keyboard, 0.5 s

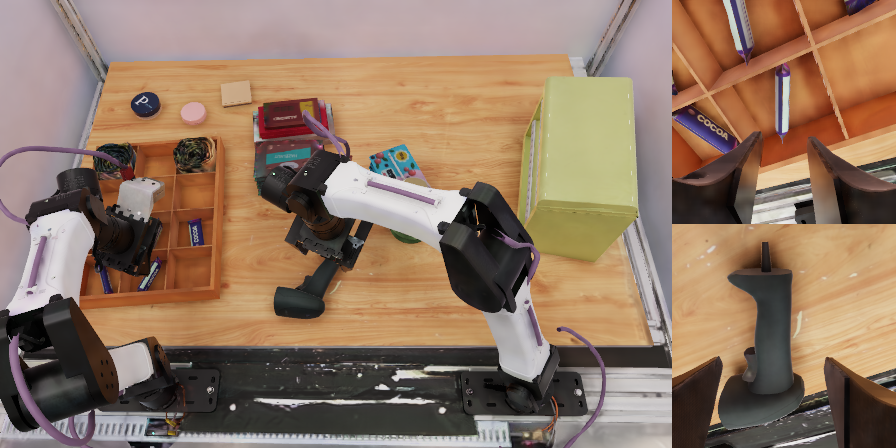R -43 852 407, 11 97 23, 90 0 -44, 75. L -380 855 396, 12 95 31, 94 0 -35, 34. Camera 936, -3 88 48, 100 3 0

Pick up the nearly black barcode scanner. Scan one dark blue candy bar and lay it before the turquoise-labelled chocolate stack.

R> f43 x1 L> a1 f39 s1 x1
